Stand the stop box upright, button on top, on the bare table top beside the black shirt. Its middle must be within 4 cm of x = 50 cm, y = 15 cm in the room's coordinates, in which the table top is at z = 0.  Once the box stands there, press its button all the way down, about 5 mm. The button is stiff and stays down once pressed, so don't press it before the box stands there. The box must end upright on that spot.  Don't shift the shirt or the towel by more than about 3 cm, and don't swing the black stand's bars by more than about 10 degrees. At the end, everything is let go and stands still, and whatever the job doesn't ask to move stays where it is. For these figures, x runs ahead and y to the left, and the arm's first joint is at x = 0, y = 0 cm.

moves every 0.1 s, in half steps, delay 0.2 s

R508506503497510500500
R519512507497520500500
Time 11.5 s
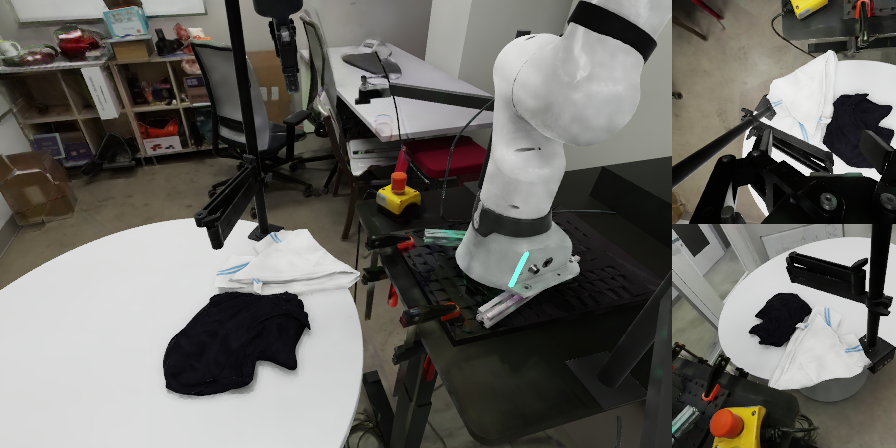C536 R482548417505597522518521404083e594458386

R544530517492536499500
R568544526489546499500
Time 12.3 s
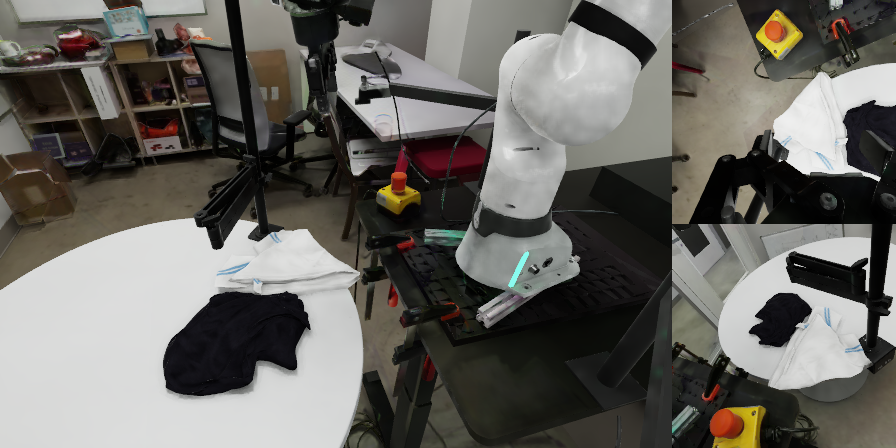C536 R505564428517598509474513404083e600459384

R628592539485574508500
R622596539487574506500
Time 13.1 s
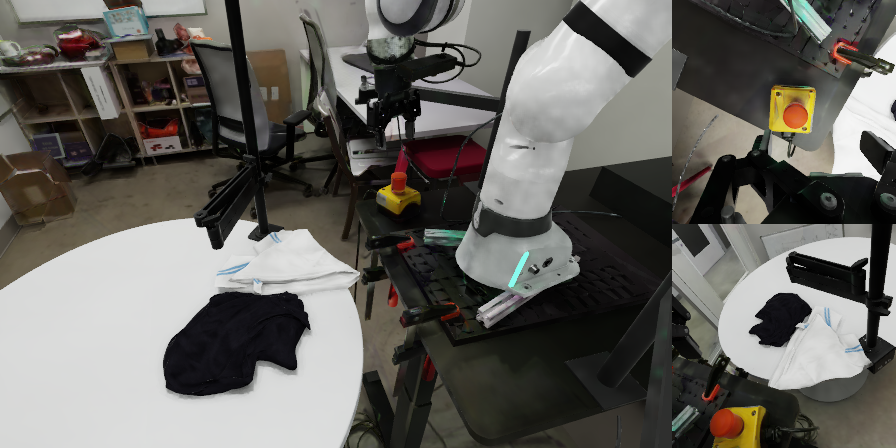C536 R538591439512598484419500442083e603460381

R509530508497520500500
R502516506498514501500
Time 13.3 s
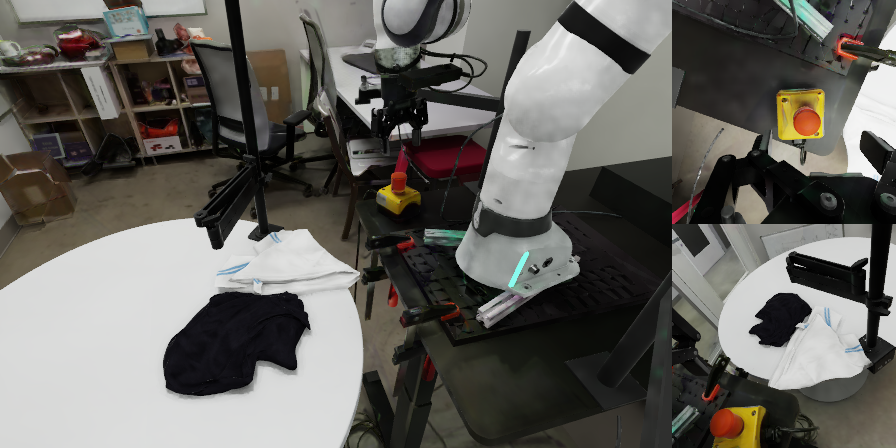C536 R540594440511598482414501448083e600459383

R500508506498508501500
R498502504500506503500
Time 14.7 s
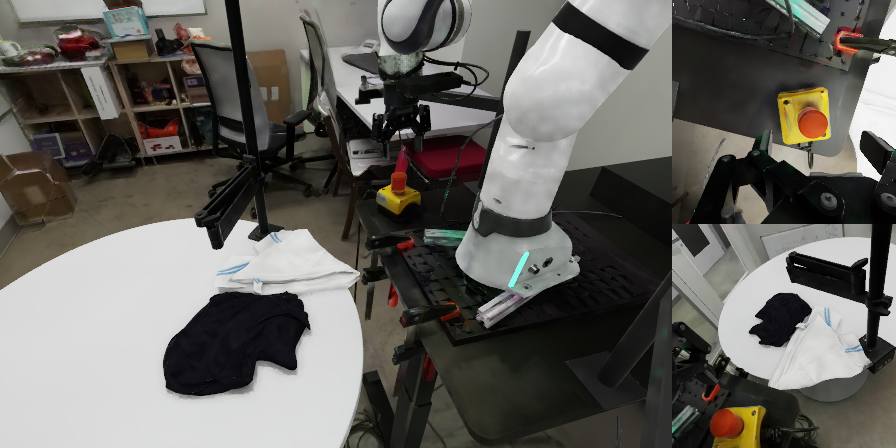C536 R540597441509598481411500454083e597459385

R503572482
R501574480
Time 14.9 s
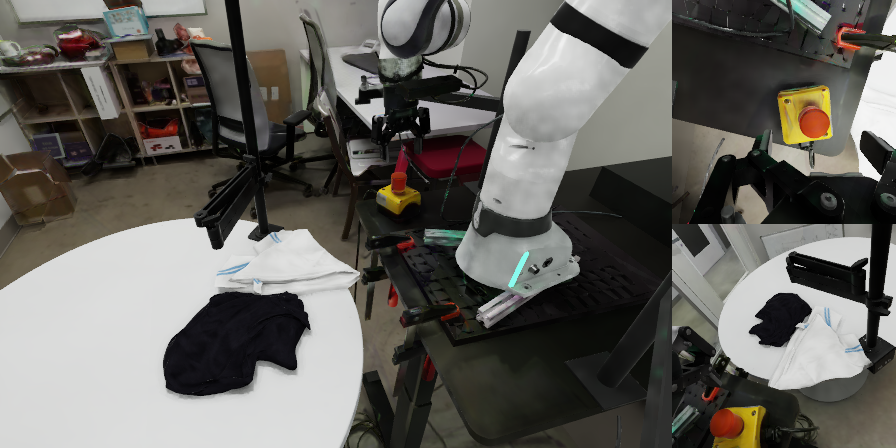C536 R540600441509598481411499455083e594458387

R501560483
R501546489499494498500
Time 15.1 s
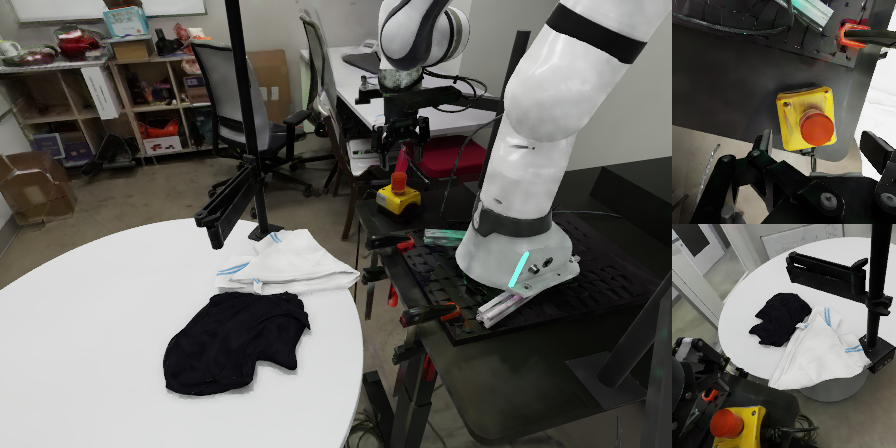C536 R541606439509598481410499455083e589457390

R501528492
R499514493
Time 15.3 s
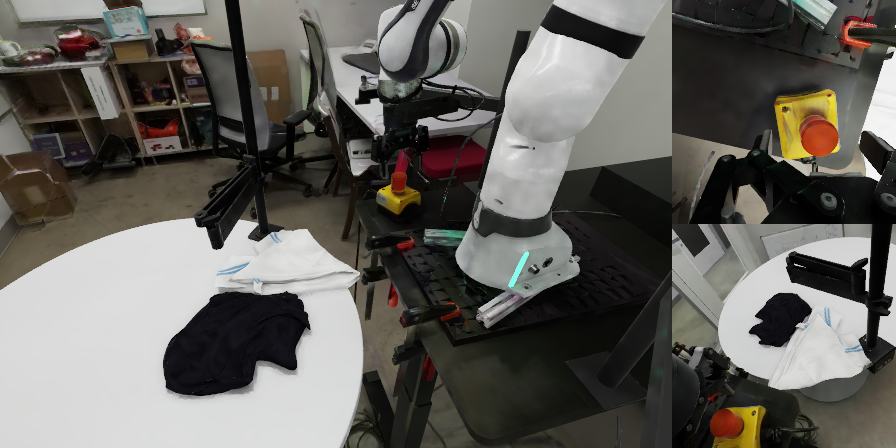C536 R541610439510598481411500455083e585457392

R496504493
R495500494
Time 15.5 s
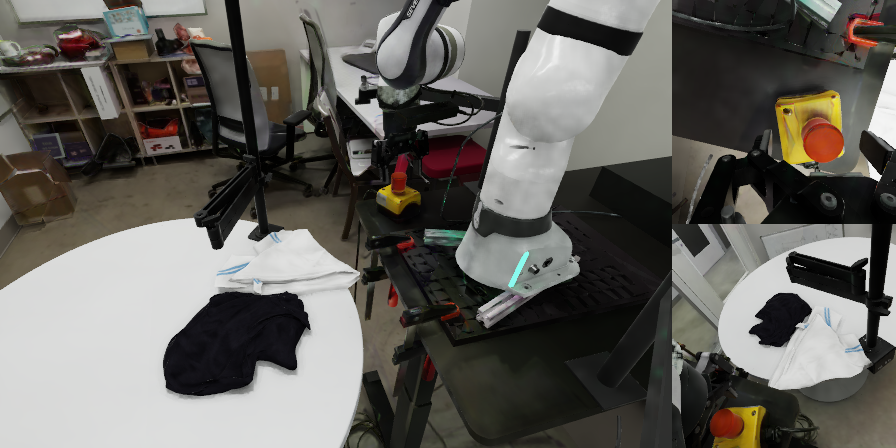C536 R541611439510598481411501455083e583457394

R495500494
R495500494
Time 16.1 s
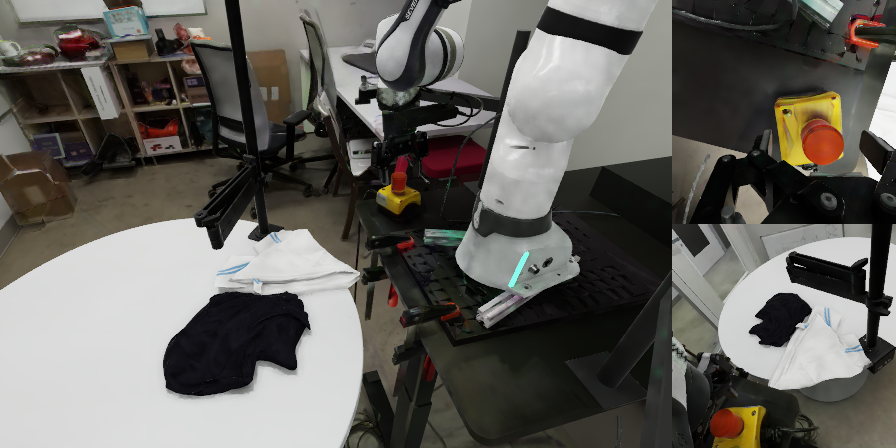C536 R541611438510598481412500453083e582457394

hold
hold
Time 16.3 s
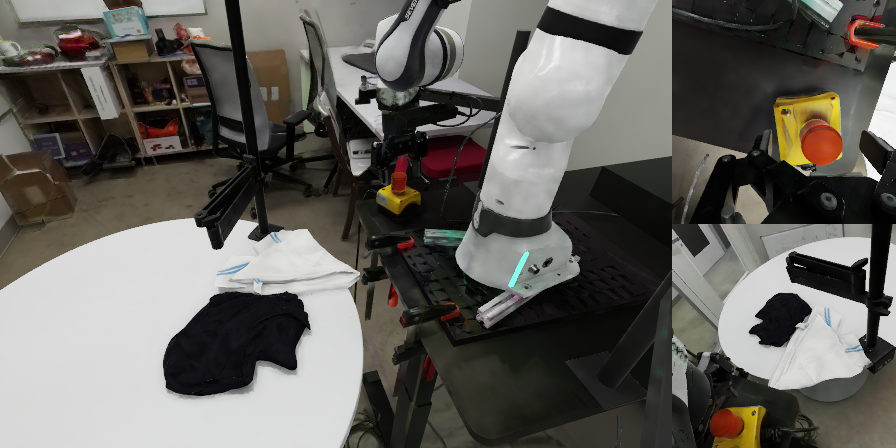C536 R541611438510598481412500453083e582457394

hold
hold
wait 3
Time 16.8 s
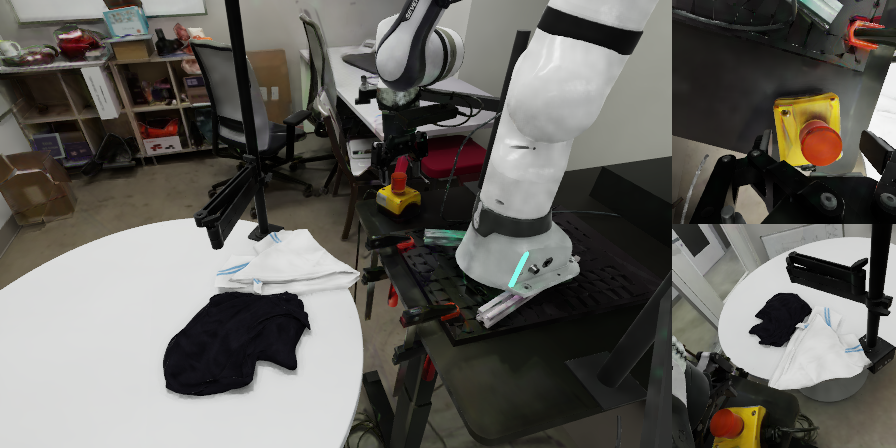C536 R541611438510598481412500453083e583457394

R500500500500500500460
R501500502502500499460
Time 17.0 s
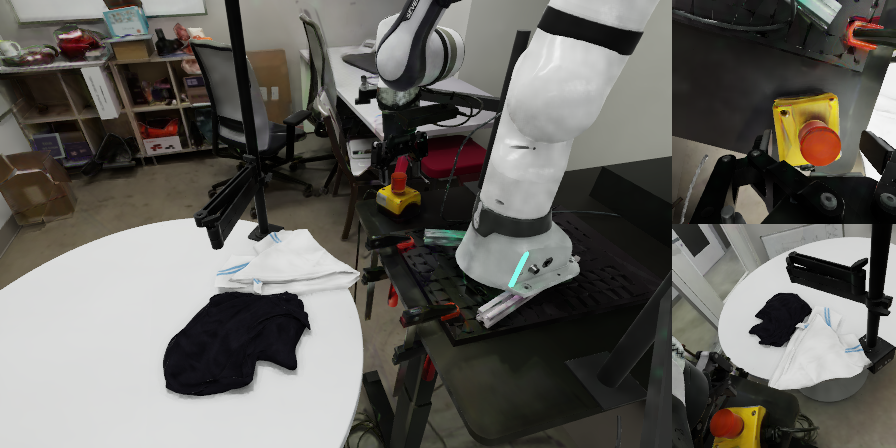C536 R540611438510598481412499453083e583457394

R501500502502500499460
R501500502502500499460
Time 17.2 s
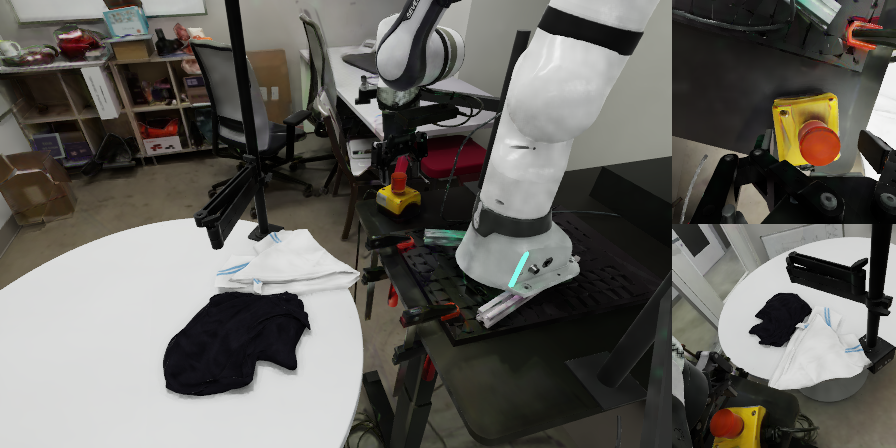C536 R540611438509598481412499453071e583457394

R501500502502500499460
R501500502502500499460
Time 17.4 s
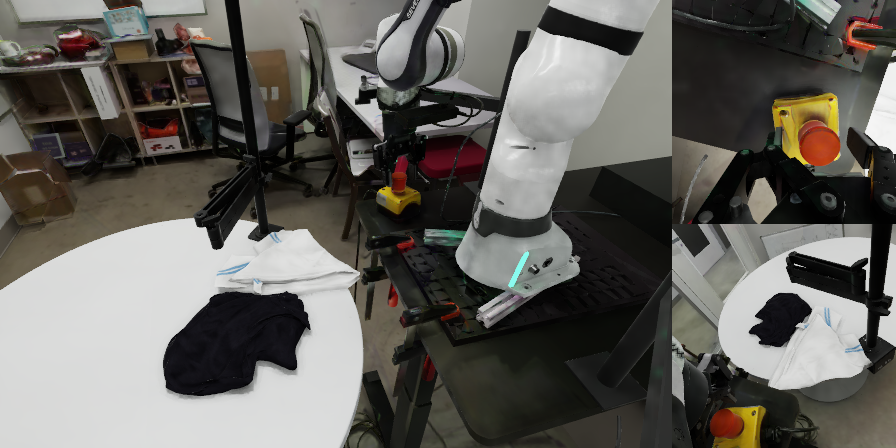C536 R540611438509598481412499453054e583457394

R501500502502500499460
R501500502502500499462
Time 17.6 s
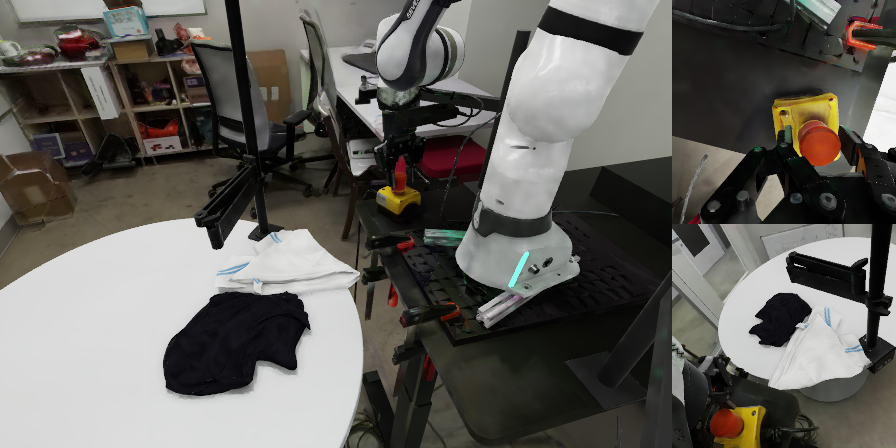C536 R540611438509598481412499453038e583457394

R501488502502500499462
R501474502502500499462
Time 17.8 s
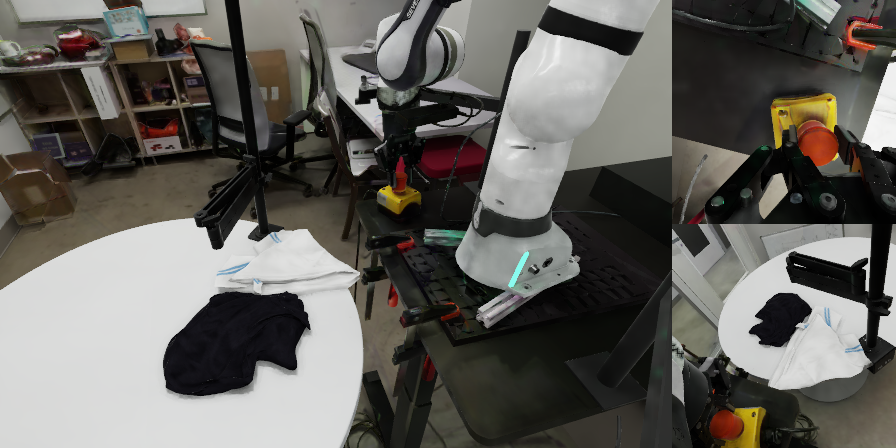C536 R540611438509598481412499453038e583457394

R501450502
R502426499
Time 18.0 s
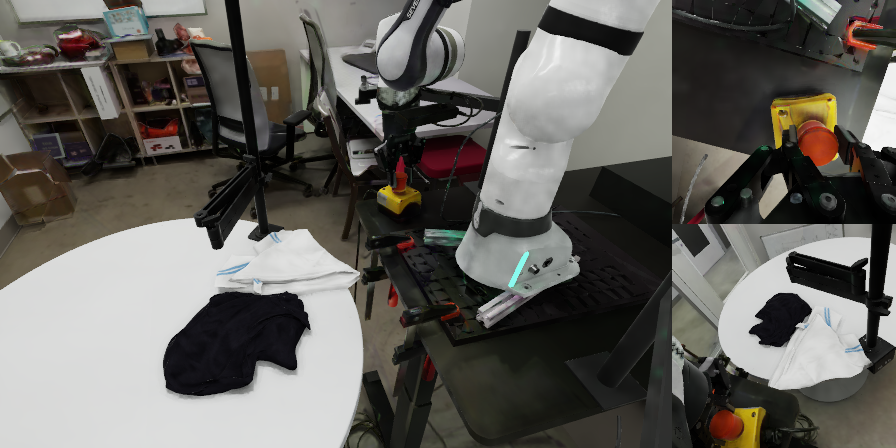C536 R541611438510598482412500453038e584457393

R500416500
R498414501
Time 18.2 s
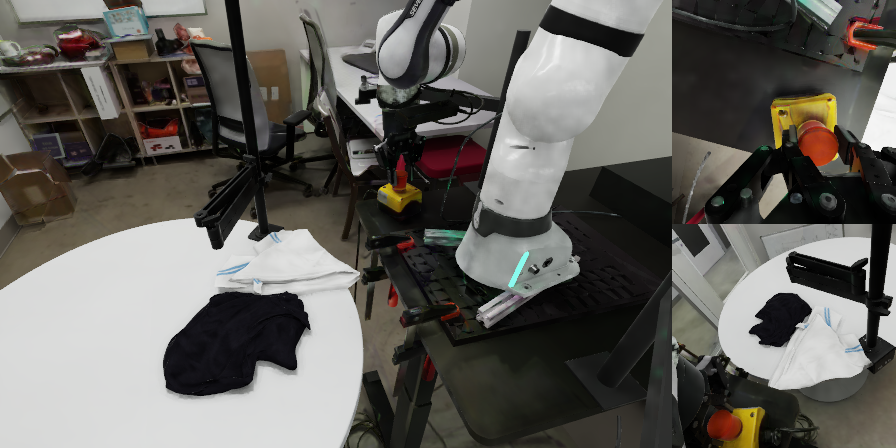C536 R541608438511598482412501452038e588457391

R500430503
R501446504
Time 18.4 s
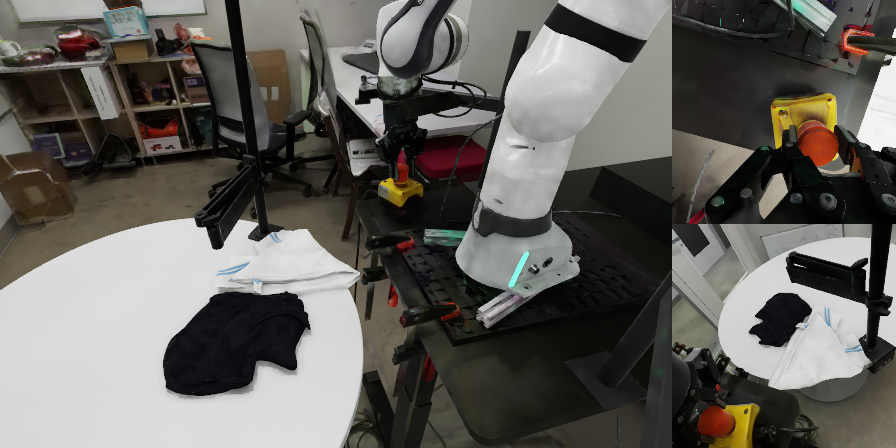C536 R540603437510598482412500453038e593458387

R503464503
R504478505
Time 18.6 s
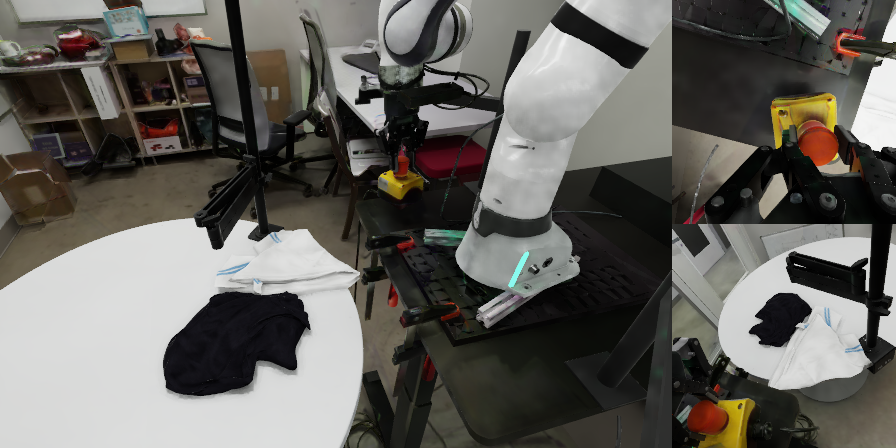C536 R540599437508598482412499453038e598459384

R505484503
R505488503498500494490
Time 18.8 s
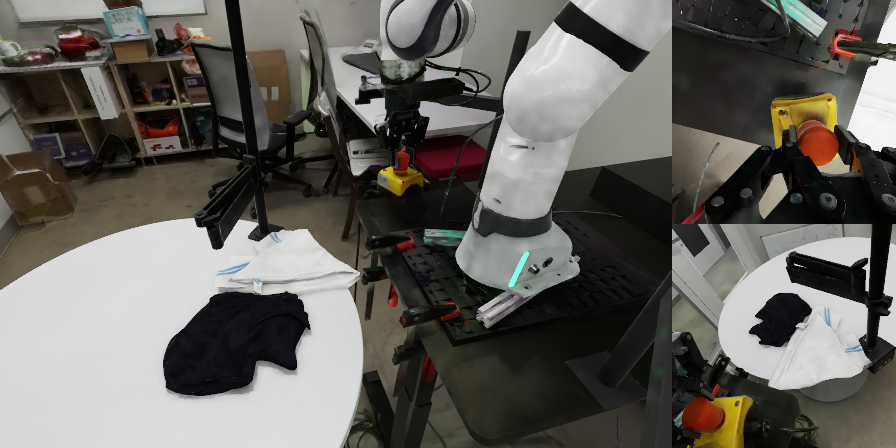C536 R540598437508598482412498453038e599459383

R505488503498500494490
R504488505
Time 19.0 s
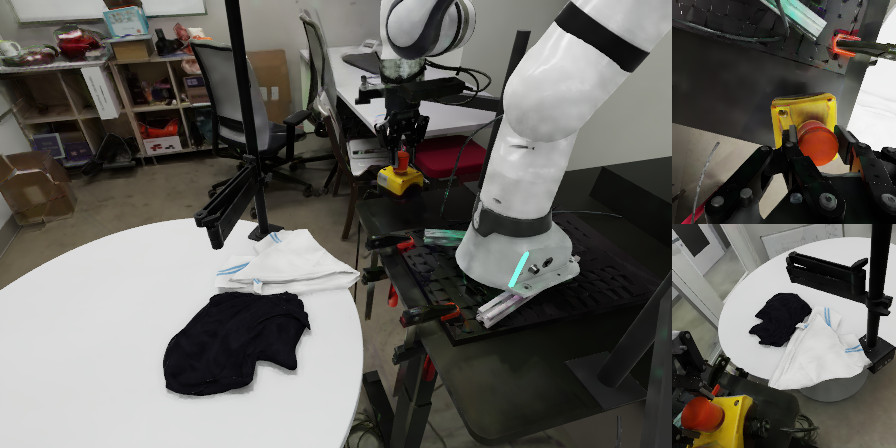C536 R540598437508598482412498453038e600459383

R502488506
R501490507
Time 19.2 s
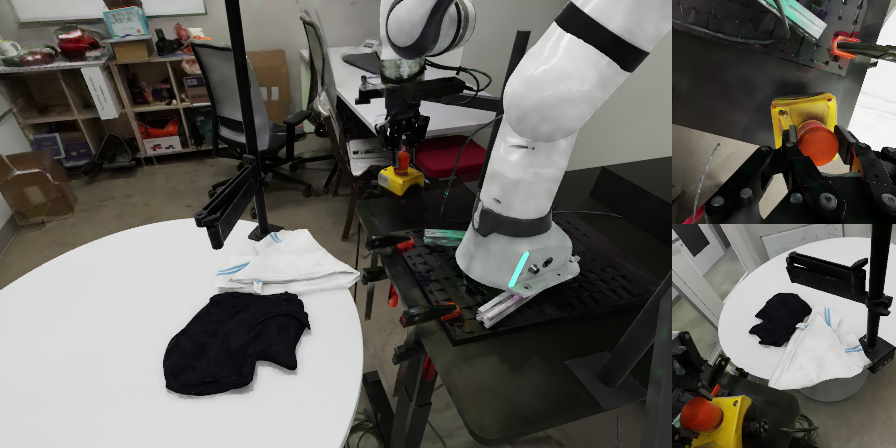C536 R540598437509598481412499453038e600459383

R501494504
hold
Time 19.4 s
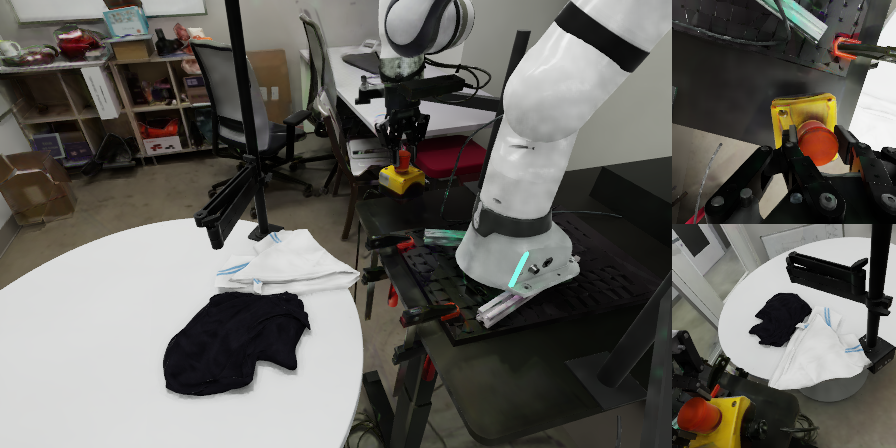C536 R541597438510598481412500453038e599459383

hold
hold
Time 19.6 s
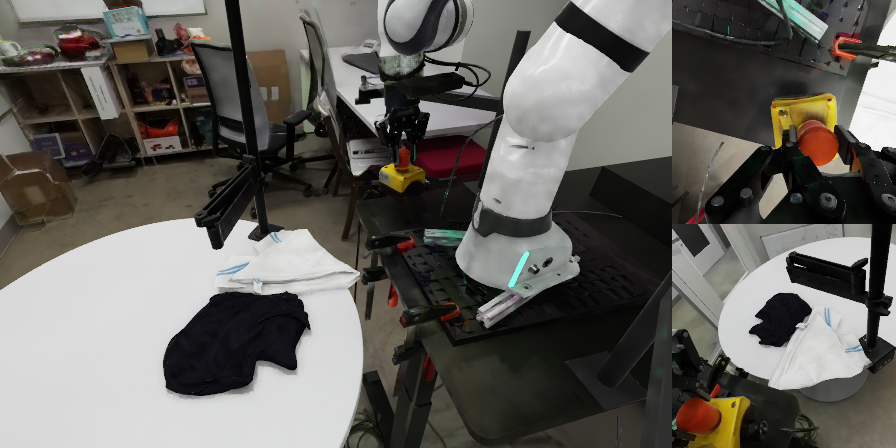C536 R541596438510598481412500453038e599459383

hold
R489496494500496500490
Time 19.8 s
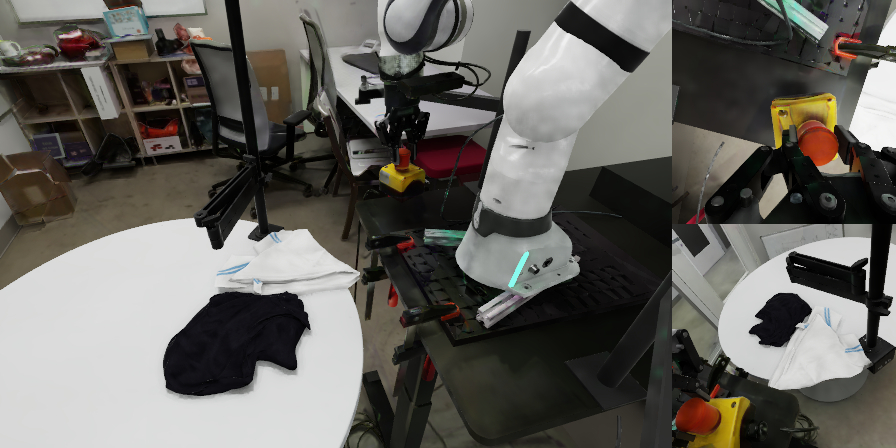C536 R541596438510598481412500453038e599459383

R478492487500490500490
R448480471500482500490
R421472455498478501490
R387464429497474503490
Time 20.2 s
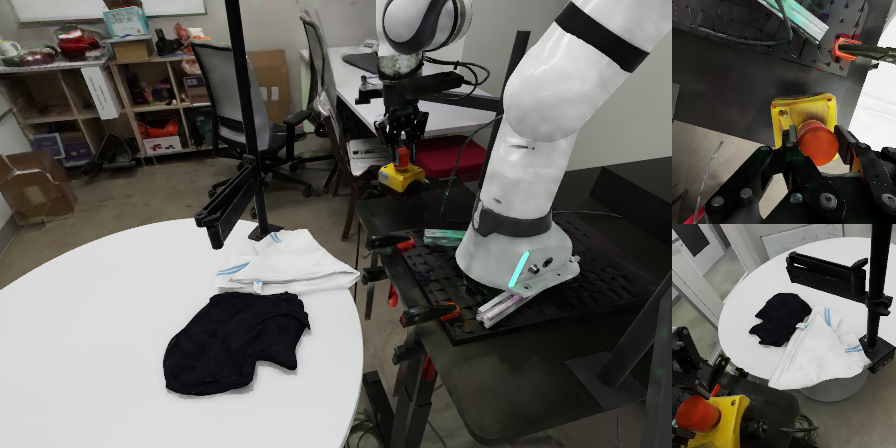C536 R539595437512598482414501450038e599459383

R364460409497472503490
R354466389496470501490
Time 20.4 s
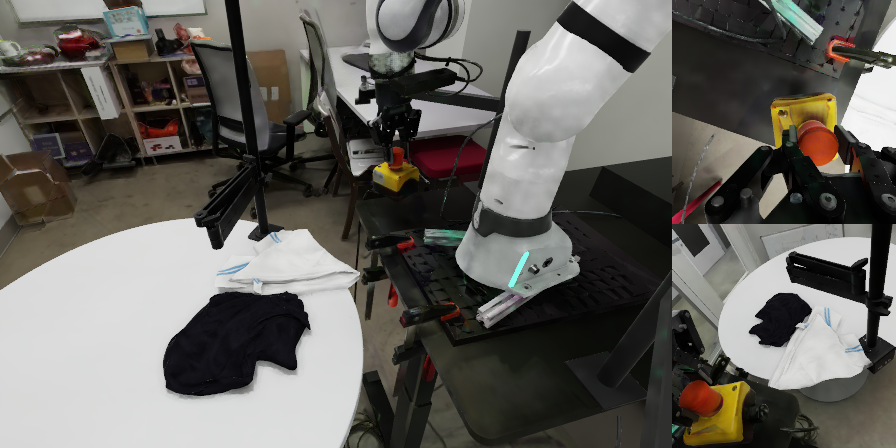C536 R533593434513598484417502444038e599459383

R355474377496468501490
R364492367494466500490
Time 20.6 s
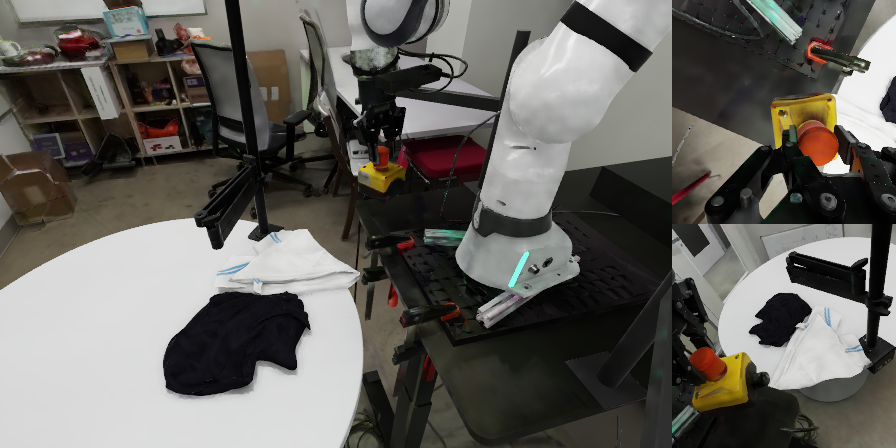C536 R522590426513598486422501437038e598459384

R373508364495464497490
R384528357495462497490
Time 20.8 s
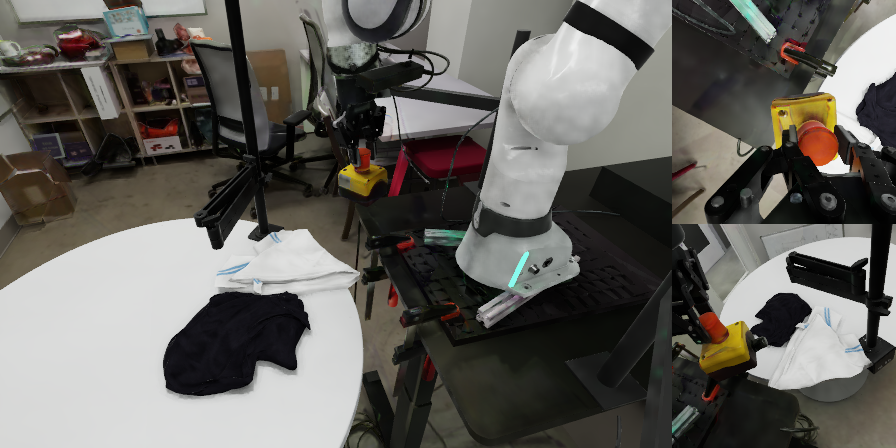C536 R512587416514598487428501430038e595458386

R389544353495462497490
R398562350496460498490
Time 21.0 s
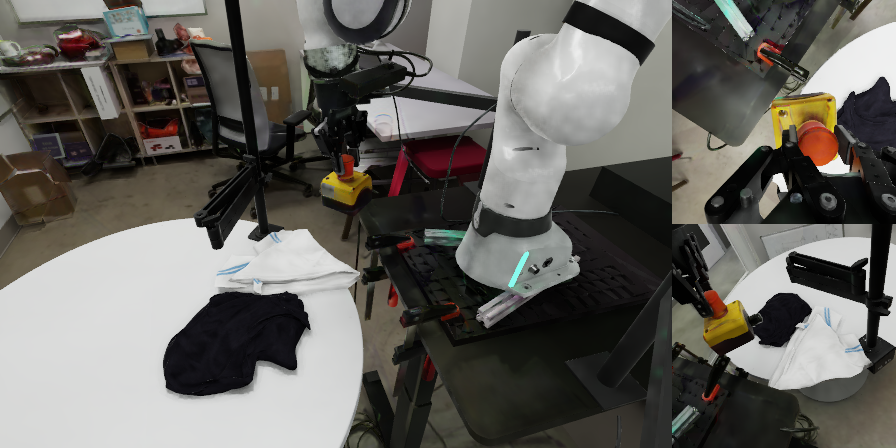C536 R504587406516598488436501423038e590457387

R405574347497460500490
R414584344497460500490
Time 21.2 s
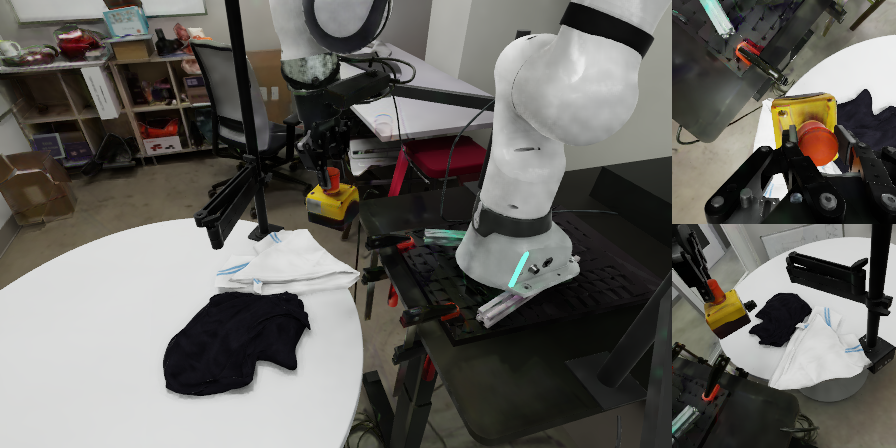C536 R496590391518598490447501415038e580456387

R419590345497460500490
R421594343497460500490
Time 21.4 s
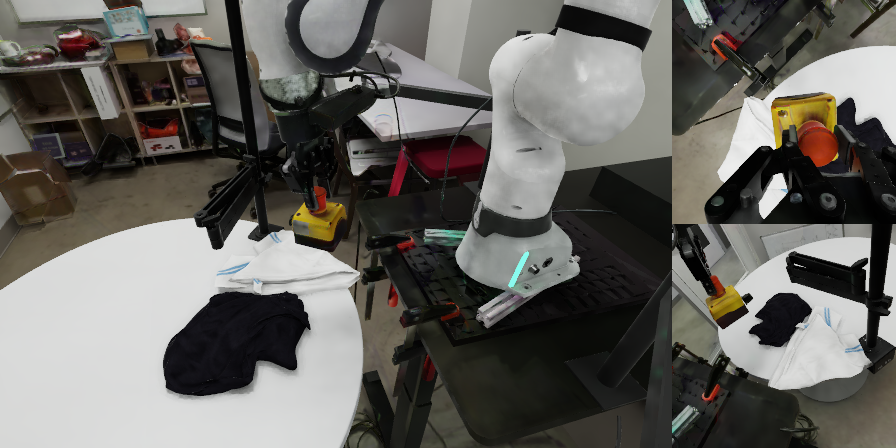C536 R492593382519598492454502411038e573457385

R421596343494460500490
R422598342494462500490
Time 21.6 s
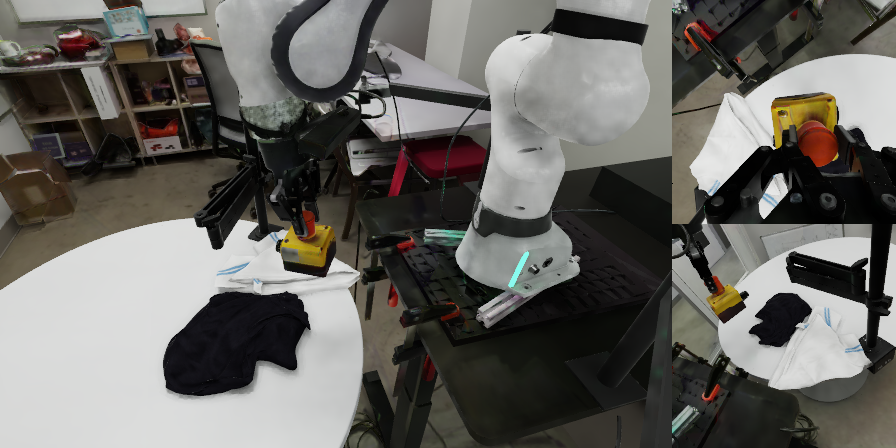C536 R487598370520598495464502407038e564457382

R422600342494464500490
R421600340494466500490
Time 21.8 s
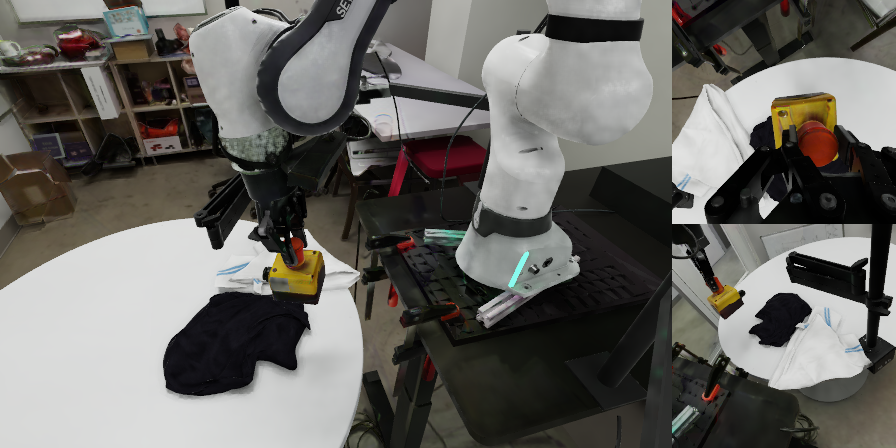C536 R483604359521598497474502403038e555460378

R422602339494468500490
R425612348496470501490
